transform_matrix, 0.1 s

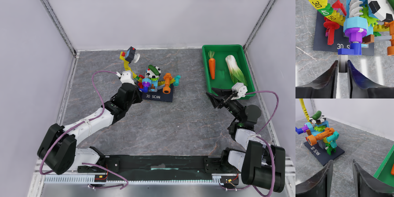R 295 -234 202, 75 64 15, 65 -76 0, 33. L 327 107 138, 84 -24 -49, -6 -93 36, 15. Camera -149 24 948, 48 4 -88, 1 -100 -4
right matrix: -0.111 0.648 0.753 0.295 -0.097 -0.762 0.641 -0.234 0.989 -0.002 0.148 0.202; gripper: 0.033
left matrix: 0.546 -0.060 0.836 0.327 0.272 -0.931 -0.244 0.107 0.792 0.361 -0.492 0.138; gripper: 0.015

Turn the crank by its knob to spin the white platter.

right matrix: -0.112 0.648 0.753 0.295 -0.097 -0.761 0.641 -0.234 0.989 -0.001 0.148 0.202
left matrix: 0.530 -0.105 0.842 0.328 0.330 -0.889 -0.318 0.098 0.781 0.446 -0.436 0.157; gripper: 0.000
